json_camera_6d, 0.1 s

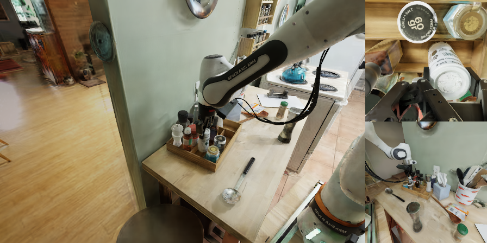R 100 56 813, -1 82 57, -55 47 -69, 51. Camera 629, 0 -82 -57
{"arm": {"position": [0.100, 0.056, 0.813], "rotation": [0.835, 0.320, -0.447, -0.550, 0.467, -0.693], "gripper": 0.051}}

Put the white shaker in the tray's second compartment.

{"arm": {"position": [0.099, 0.066, 0.821], "rotation": [0.834, 0.318, -0.451, -0.552, 0.471, -0.688], "gripper": 0.011}}
